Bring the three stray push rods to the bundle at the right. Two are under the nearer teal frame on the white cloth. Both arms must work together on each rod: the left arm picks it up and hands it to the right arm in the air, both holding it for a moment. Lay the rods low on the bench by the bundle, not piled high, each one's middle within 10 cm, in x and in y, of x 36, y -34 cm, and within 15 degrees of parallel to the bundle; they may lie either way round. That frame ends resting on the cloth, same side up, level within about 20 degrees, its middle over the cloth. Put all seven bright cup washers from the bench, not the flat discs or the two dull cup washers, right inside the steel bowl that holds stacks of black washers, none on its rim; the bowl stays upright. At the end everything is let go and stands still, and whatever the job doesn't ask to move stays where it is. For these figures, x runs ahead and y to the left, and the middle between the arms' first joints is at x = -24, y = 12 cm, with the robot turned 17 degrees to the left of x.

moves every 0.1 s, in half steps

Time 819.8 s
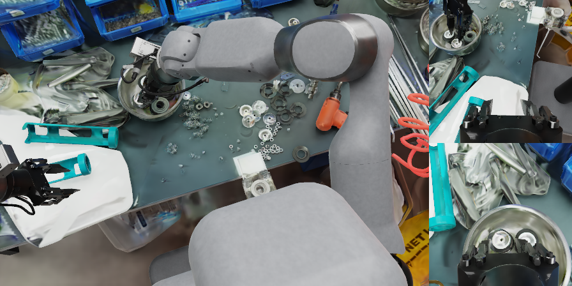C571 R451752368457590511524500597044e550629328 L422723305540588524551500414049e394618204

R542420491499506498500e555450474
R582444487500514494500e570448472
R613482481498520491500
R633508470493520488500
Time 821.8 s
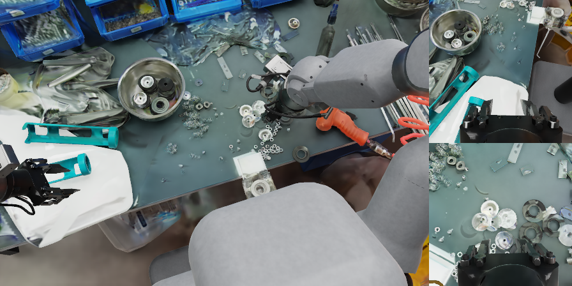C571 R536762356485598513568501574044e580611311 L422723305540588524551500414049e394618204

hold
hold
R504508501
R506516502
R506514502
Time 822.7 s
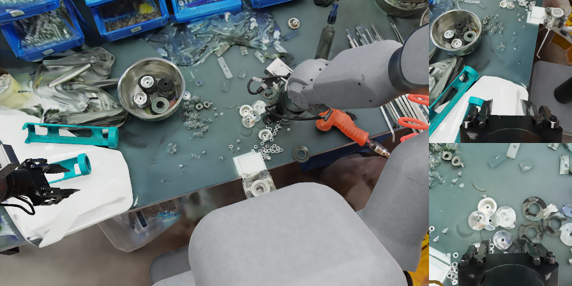C571 R537766356485598513568500573044e579613314 L422723305540588524551500414049e394618204

R500506500
R498506499
R498506499
R498506499
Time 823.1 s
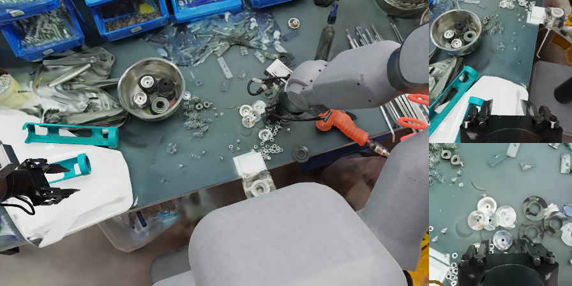C571 R537767356485598513568500573044e579613314 L422723305540588524551500414049e394618204

hold
R498502501500500500476
R499502502500500500476
R500502500500502500483
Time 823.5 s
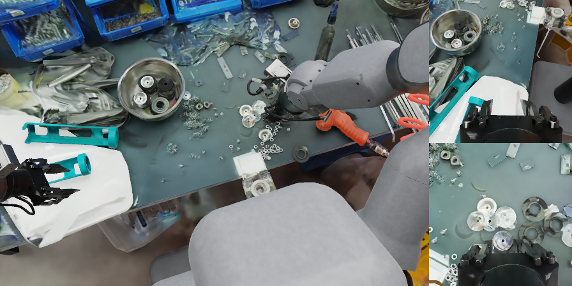C571 R537767356485598513568500573034e579614315 L422723305540588524551500414049e394618204

R501502498500502500486
R501502498500500500486
R501502498500500500486
hold
R499502496
R501502496
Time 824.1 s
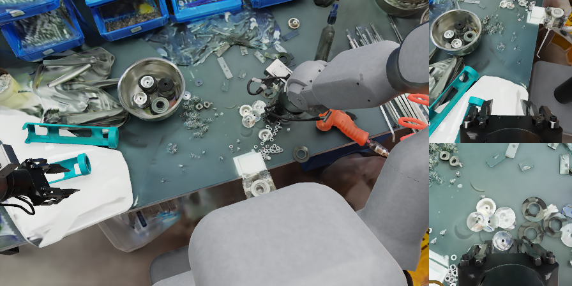C571 R537767357485598514568500573034e579614314 L422723305540588524551500414049e394618204

R501502496
R499502496
R499486498
R499468498
R485426502500498500490
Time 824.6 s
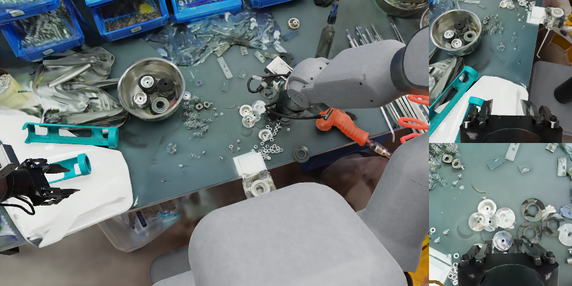C571 R536762356485598513568500573034e579611311 L422723305540588524551500414049e394618204

R472398503499496502490
R430398512504488507490
R401416514505482512490e460462466
R377452516503476513490e442484500
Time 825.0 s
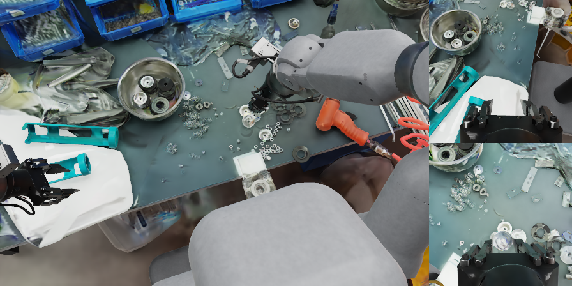C571 R521745358478597512561503579034e575603304 L422723305540588524551500414049e394618204

R369478524504474516490
R366496519502474517490
R364498518502474515490
R362498520500474515490
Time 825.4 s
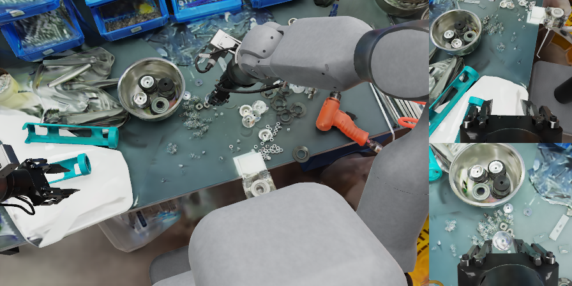C571 R494743361466594508544508589034e566608311 L422723305540588524551500414049e394618204

R362498520500474516490
R367502523500476516490e460556555
R367506521498476516490e461566558
R402534516497484512490
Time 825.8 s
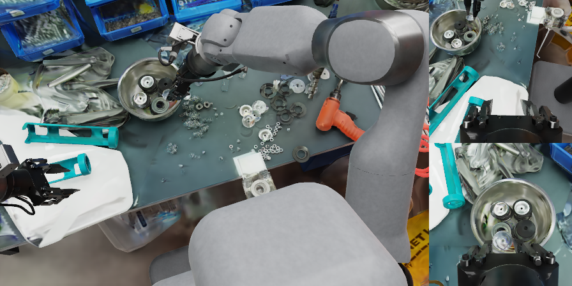C571 R468745364455589500527514595034e557618322 L422723305540588524551500414049e394618204

R436558513500490506490
R472560505
R485546500e510550532
R495522503500500500514e521534520
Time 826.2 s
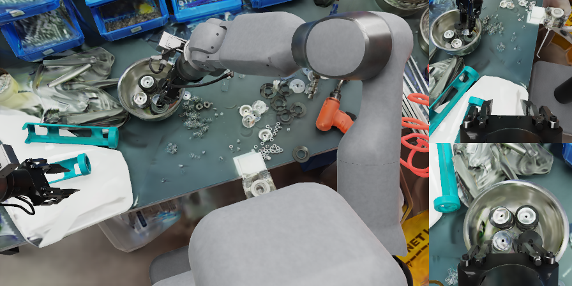C571 R462756365454589499524514596035e553628328 L422723305540588524551500414049e394618204

R496506499498502501510
R496496501500500500508
hold
hold
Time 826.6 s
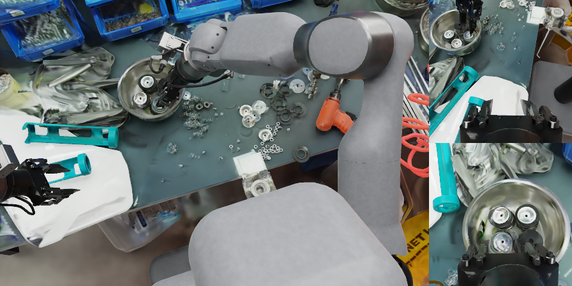C571 R462756366454589498524514596043e554629328 L422723305540588524551500414049e394618204

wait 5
R501484498
R502470499
R523442492501496498500
R545424486501492496500e552450469
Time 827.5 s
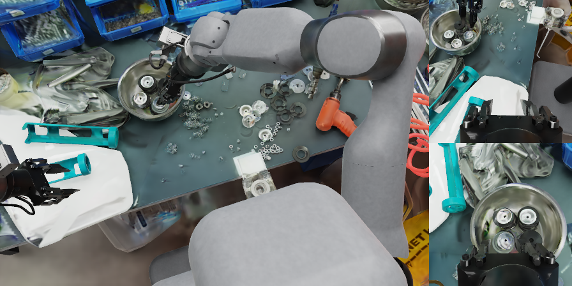C571 R465747364455589497522514597043e558624326 L422723305540588524551500414049e394618204

R585448478504482493500e563452466
R612484464505474489500
R630506457504472485500
R626502456504472485500
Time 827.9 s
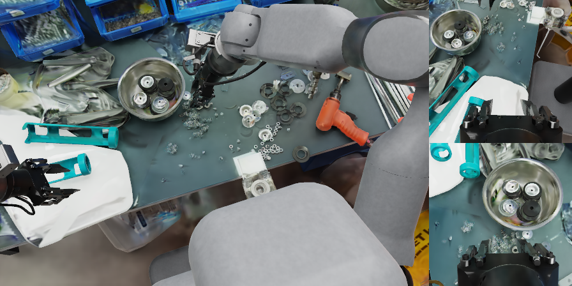C571 R487743358464593494504508600043e570615318 L422723305540588524551500414049e394618204

R626502458506472487500
R624502457508472488500
R624506456506474487500
R620508454506474487500
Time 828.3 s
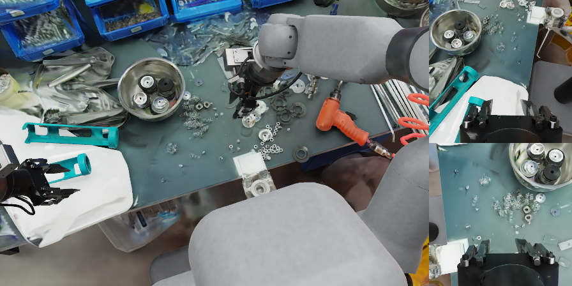C571 R513743351475596493484503599043e580610310 L422723305540588524551500414049e394618204

R608530461507478490500
R595548464506480493500
R571570468502486494500
R550582477501492496500
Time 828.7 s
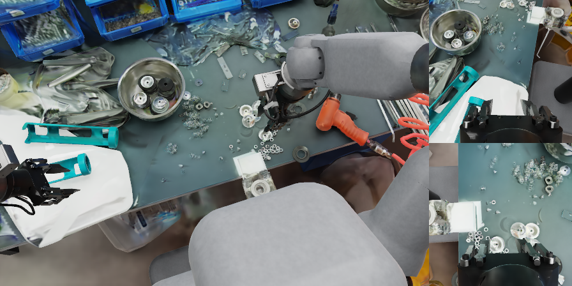C571 R530754346481598495471499596043e587610308 L422723305540588524551500414049e394618204

R528570483
R514552487
R504524495
R502508499
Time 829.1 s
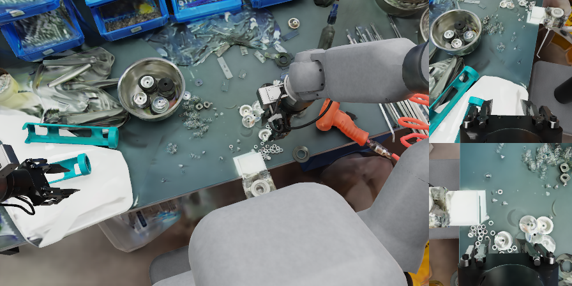C571 R533762344481598494470500596043e586615313 L422723305540588524551500414049e394618204

hold
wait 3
R502508501
R502514501
R502514501
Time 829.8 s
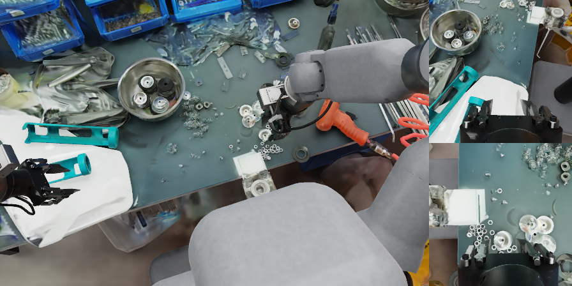C571 R533764344481598494470500596043e586615313 L422723305540588524551500414049e394618204

R502512501
R500514500
R500512500
R500508500
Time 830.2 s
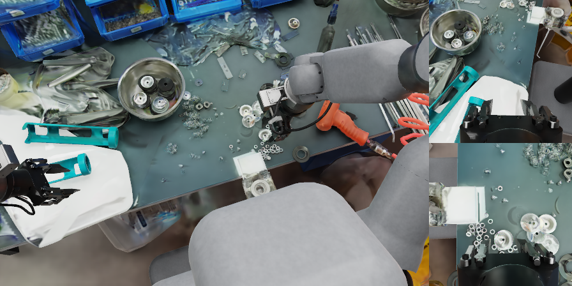C571 R533766344481598494471500596043e586617315 L422723305540588524551500414049e394618204

R498506501
R498506499
R498504499
R498504499
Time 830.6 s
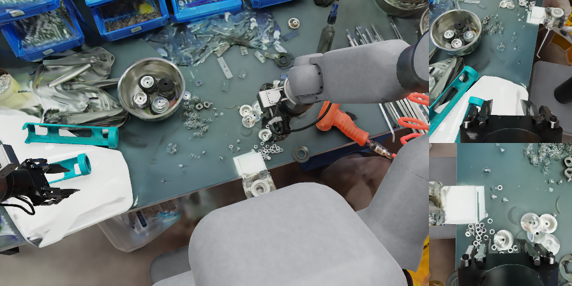C571 R533767344481598494471500596043e586617315 L422723305540588524551500414049e394618204

R498502499500500500476
R500500500500500500476
R500500500500500500483
R500500500500500500487
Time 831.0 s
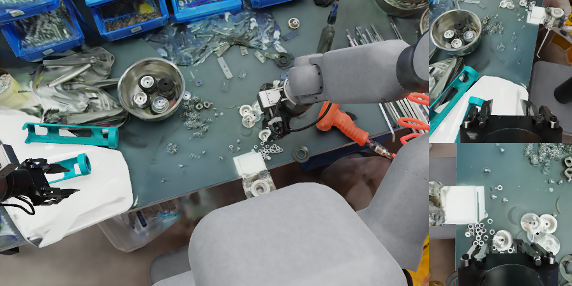C571 R533767344481598494471500596034e586617315 L422723305540588524551500414049e394618204

R500500500500500500487
R500484500500500500487
R498468501
R486430505
R479402509
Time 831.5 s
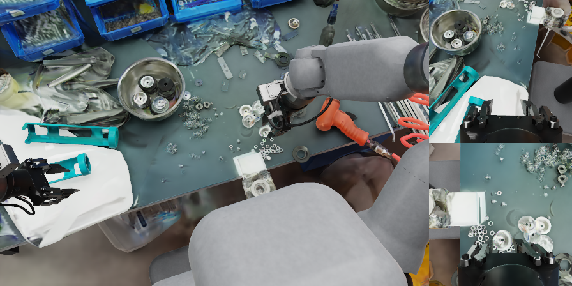C571 R532757344481598493471501596034e586613311 L422723305540588524551500414049e394618204

R443402528502500507490
R416416541504500509490
R394450552505498512490
R382476559505498514490
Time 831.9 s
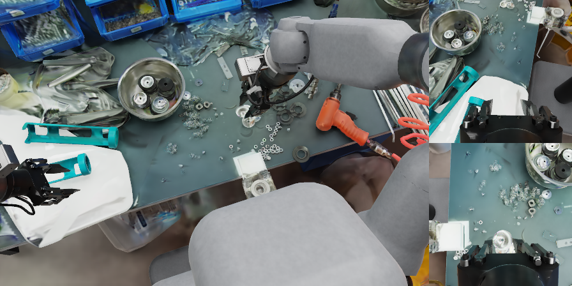C571 R514743353474597495470497595034e581609309 L422723305540588524551500414049e394618204

R381496554503500513490
R378496558503500513490
R378498558503500513490
R378500558503500511490
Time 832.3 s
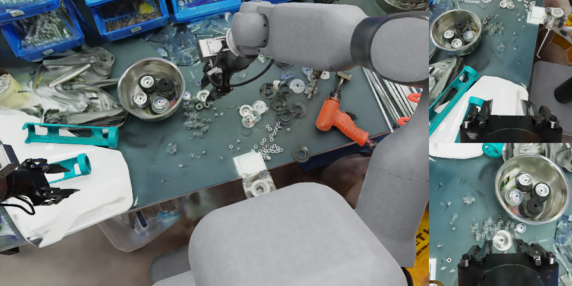C571 R489743364466594497471493595034e569616319 L422723305540588524551500414049e394618204

R378500558503498513490
R378498560503498513490e444554545
R382500559503500513490e449562542
R381502556503500513490
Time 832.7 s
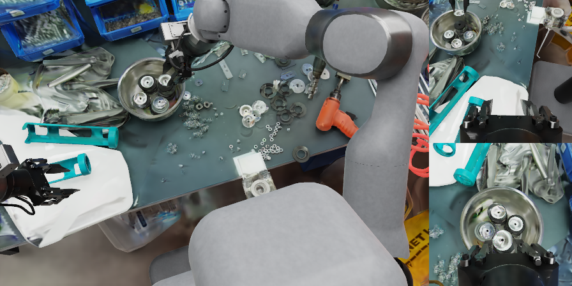C571 R465743375457590498471488595034e557627327 L422723305540588524551500414049e394618204

R410530541502500509490
R438556530502500507490
R470558517e490564528
R486544506e506552522
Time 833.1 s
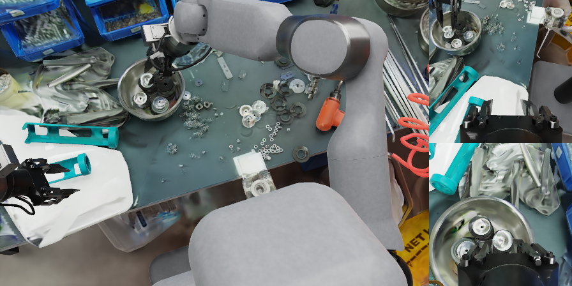C571 R454753380454589499471486595034e549638333 L422723305540588524551500414049e394618204

R493518504499500502514
R496506499500500500511
R498498499500500500508
hold
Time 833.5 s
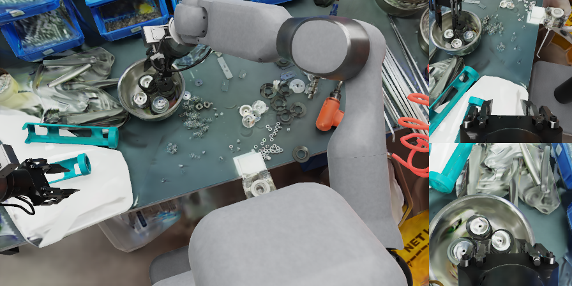C571 R454755380454589499471486595043e550640334 L422723305540588524551500414049e394618204

hold
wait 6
R502486499
R504470499
R525444492501494498500
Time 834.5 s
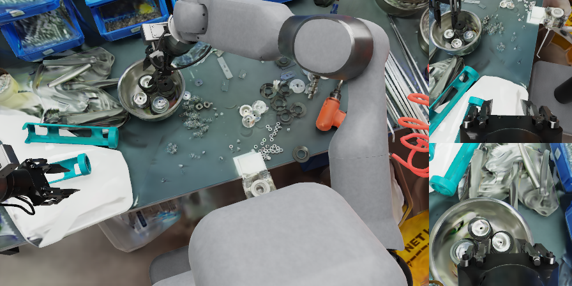C571 R454750379454589498470487594043e552638333 L422723305540588524551500414049e394618204

R548430484499486496500e550462485
R584454473501474490500e562468486
R609486460499464487500
R620502450498458485500
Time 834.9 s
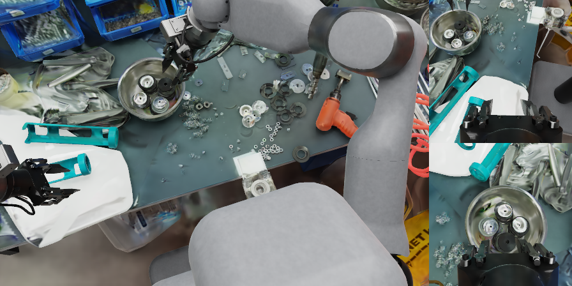C571 R472743372463592489449490585043e562631330 L422723305540588524551500414049e394618204

R622502455500460484500
R620502454502460484500
R621502453504458485500
R621506453504458487500
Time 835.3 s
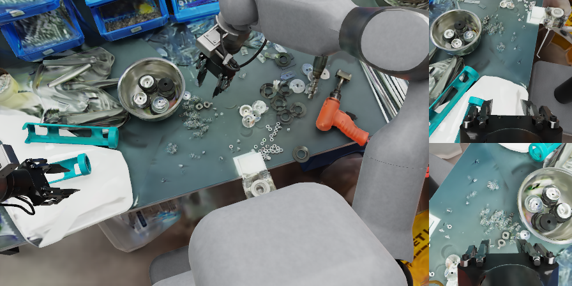C571 R497743364478596482424495565043e572625325 L422723305540588524551500414049e394618204

R619508452504460487500
R605532457504466487500
R590550461505470491500
R567572469502480494500
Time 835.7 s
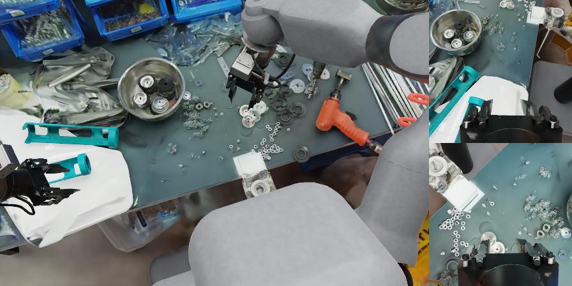C571 R517750357490598482411499545043e579623322 L422723305540588524551500414049e394618204

R548580476501490496500
R526568482
R513548489
R505524497
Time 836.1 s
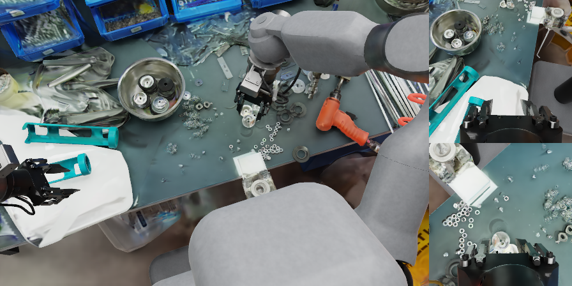C571 R522761354492598482409500542043e580627324 L422723305540588524551500414049e394618204

R504510499
hold
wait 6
R502506501
R504512501
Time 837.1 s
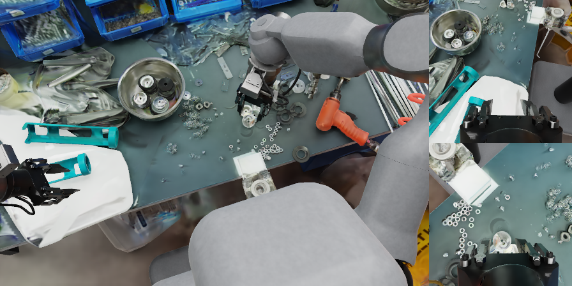C571 R522763354492598482409500542044e580628325 L422723305540588524551500414049e394618204

R504512501
R501512502
R501512502
R502512501
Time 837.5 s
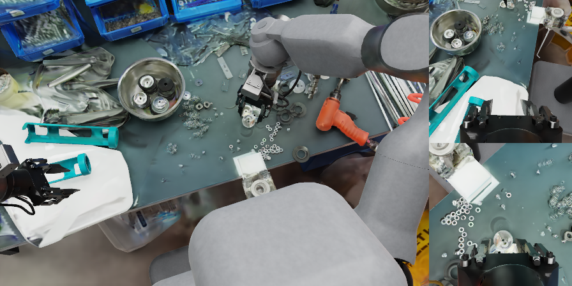C571 R523765354492598482410500543044e580629326 L422723305540588524551500414049e394618204

R500508500
R500506500
R500506500
R500504500
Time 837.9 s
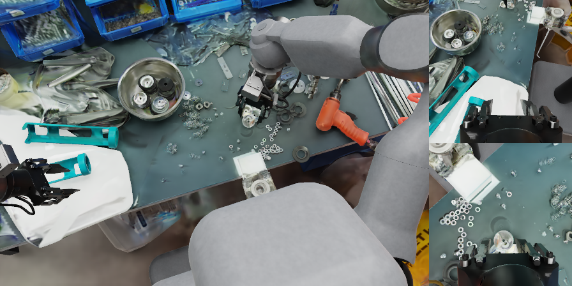C571 R523767354492598482410500543043e579630326 L422723305540588524551500414049e394618204

hold
R499502502500498500476
R499502502500498500476
R498500499500500500483
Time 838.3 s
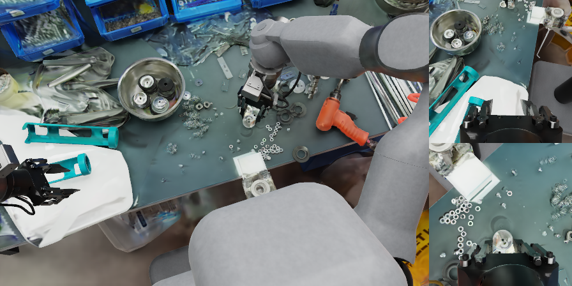C571 R523767354492598482409500542033e579630326 L422723305540588524551500414049e394618204

R498500499500500500488
R498500499500500500488
R498500499500500500488
R498484499
R498468499
R487430503498502501490
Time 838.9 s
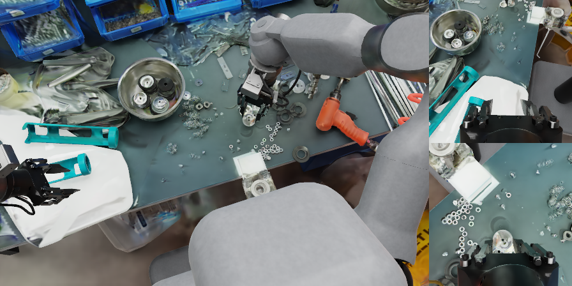C571 R522762354492598481410501543033e579628325 L422723305540588524551500414049e394618204

R474402503498504501490
R438400520499514504490
R411414523495524505490
R389450527492532506490
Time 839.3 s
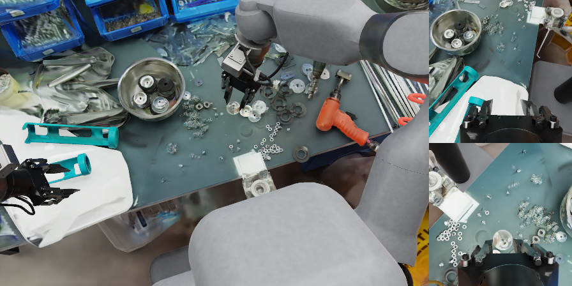C571 R508745356487597479416500555033e575623323 L422723305540588524551500414049e394618204

R377476532492536508490
R374496527490536508490
R373498531492538508490
R371500531491538510490
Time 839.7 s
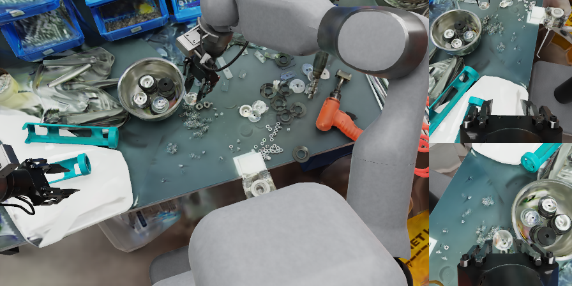C571 R482743361475594477435501576033e562628328 L422723305540588524551500414049e394618204

R371498531492538512490
R374502529495536511490
R376504528495536511490
R405532521495526509490e466560524
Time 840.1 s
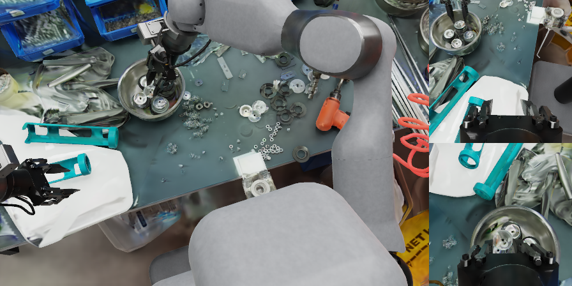C571 R456744366462590481456500590033e551636332 L422723305540588524551500414049e394618204

R437556516498516506490e479570525
R471558507497508503490
R487542503
R496520507502500501514
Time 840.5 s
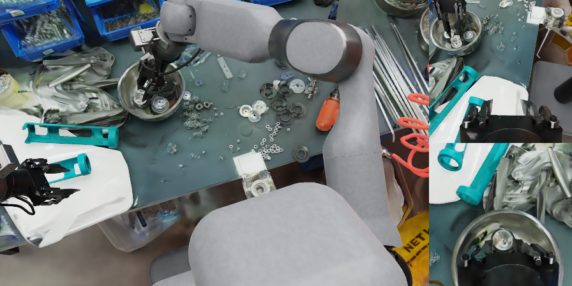C571 R450754368459589482461501592034e548645335 L422723305540588524551500414049e394618204

R498506501502500501512
R500500500500500500509
hold
hold
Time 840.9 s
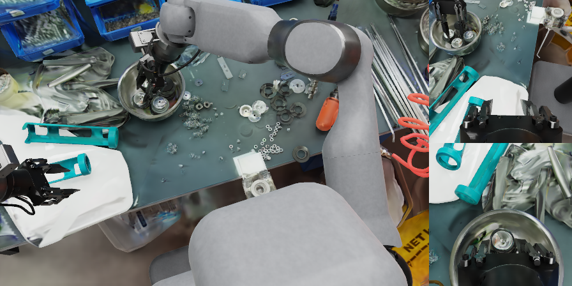C571 R450755368459589482461500592043e548645335 L422723305540588524551500414049e394618204

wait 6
R502486501
R504470501
R525444501502506499500
R545428496503510497500
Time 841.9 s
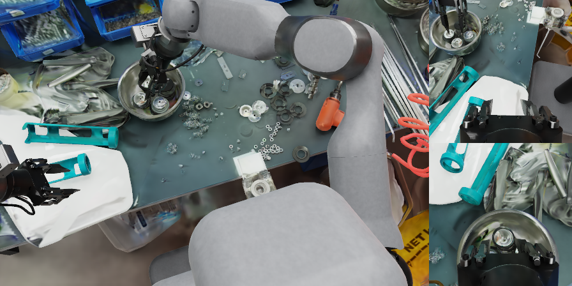C571 R454747368460590484463500593043e553640334 L422723305540588524551500414049e394618204

R581450491502522492500e590448481
R610484487503532488500e604454477
R625502476502534486500
R623500474502534486500
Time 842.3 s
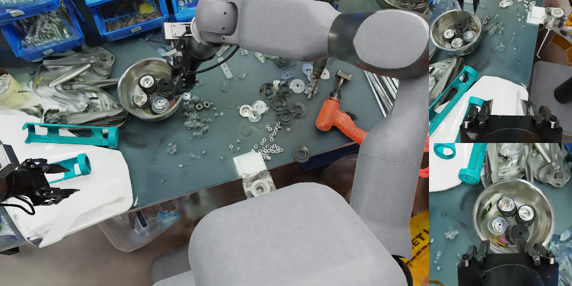C571 R476743367465593495487500599043e571630328 L422723305540588524551500414049e394618204

R625502476500534485500
R624502478498534485500e556442449
R620504479499534487500e538438446
R624506487500534485500
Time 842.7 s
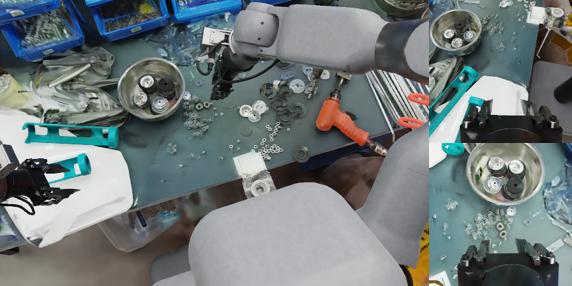C571 R501743365474596503513500599043e583621320 L422723305540588524551500414049e394618204

R612532483497528487500
R591552486498524491500e511484482
R566572485498516493500e480488499
R550578493500508494500
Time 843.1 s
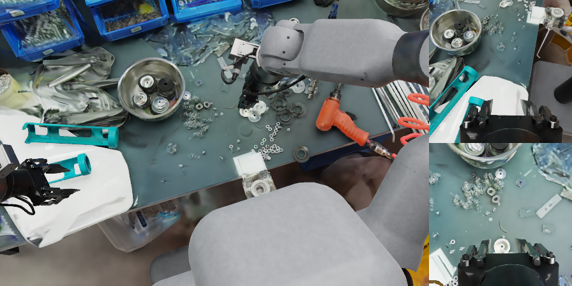C571 R517754363480598506527500596043e586619317 L422723305540588524551500414049e394618204

R529564492497504497500
R515546492e463500515
R504520501e463488504
R507506504
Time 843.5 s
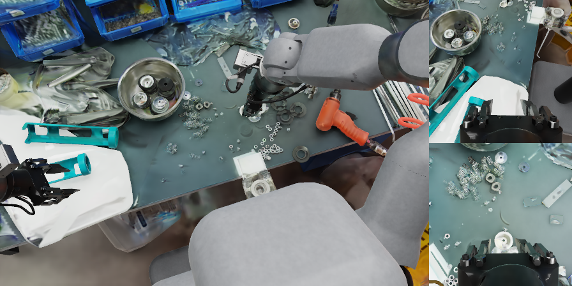C571 R520762362481598505528501596043e582621319 L422723305540588524551500414049e394618204

R503500505
hold
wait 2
R502508499
R502514499
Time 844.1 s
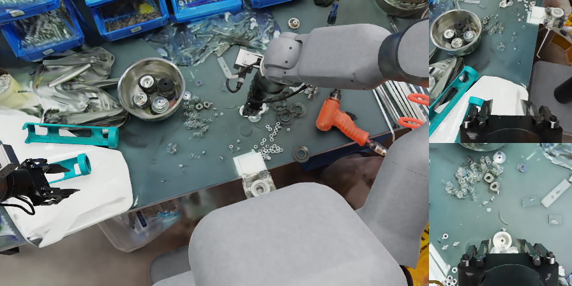C571 R520763362481598505529501596043e581621320 L422723305540588524551500414049e394618204

R503512497e475492501
R502510499e468488502
R502512501
R502510499
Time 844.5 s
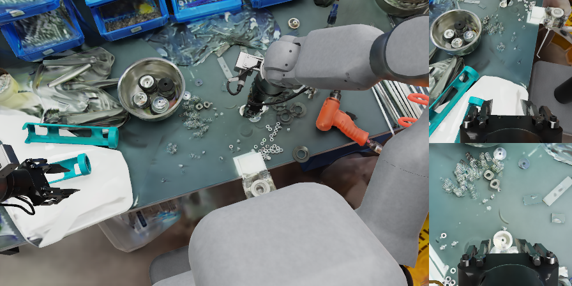C571 R521765362481598505528501596043e577620320 L422723305540588524551500414049e394618204

R500508500
R499506502e481494501
R500506500e479494500
R502506501
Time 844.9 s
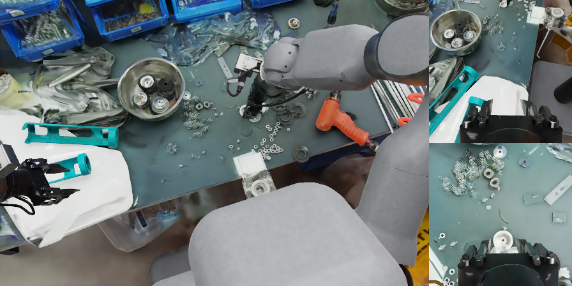C571 R521767362481598505528501596043e575620321 L422723305540588524551500414049e394618204

hold
R500504500
R500502500502502499476
R500502500502502499476
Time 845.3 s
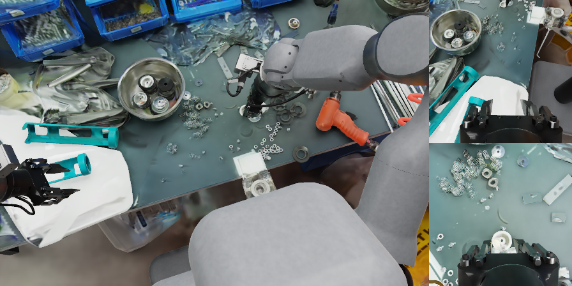C571 R521767362481598506529500596034e575620321 L422723305540588524551500414049e394618204

R499502496500500500483
R501502496498500499489
R501502498498500499489e490498499
R500502500500500500489
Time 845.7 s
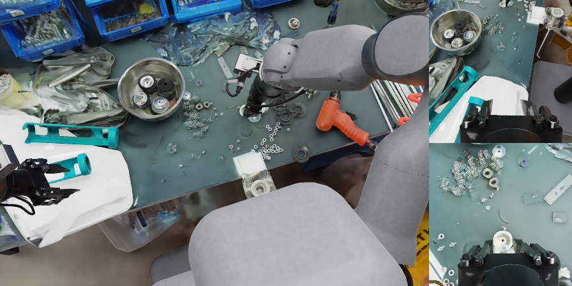C571 R521767362481598505529500596032e574620321 L422723305540588524551500414049e394618204

hold
hold
hold
R500488500
R500472500
